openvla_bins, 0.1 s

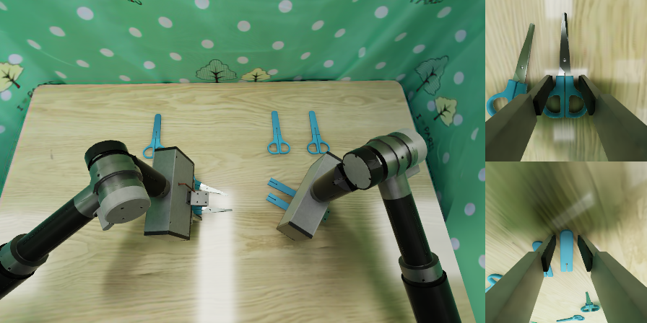R 110 105 619, -13 33 94, -52 78 -35, 27. L -99 105 611, 24 37 90, 1 92 -39, 31. Camera 621, 3 -39 -92

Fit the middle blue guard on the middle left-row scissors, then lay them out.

128 128 128 128 128 128 82 128 128 128 129 129 129 93
